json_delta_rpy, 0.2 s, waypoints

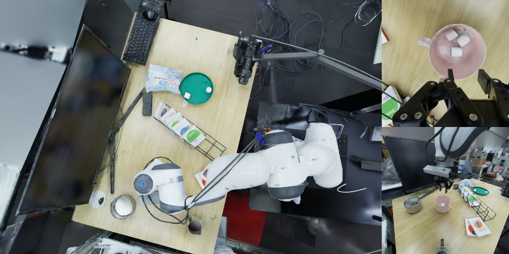R 683 182 171, 3 -1 -100, 97 26 2, 44. Camera 526 93 1406, 1 -13 -99, -99 -12 0

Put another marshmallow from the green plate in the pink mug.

{"arm": {"position": {"x": -12.1, "y": -8.6, "z": 21.7}, "rotation": {"roll": 0.4, "pitch": 1.7, "yaw": 0.8}}}
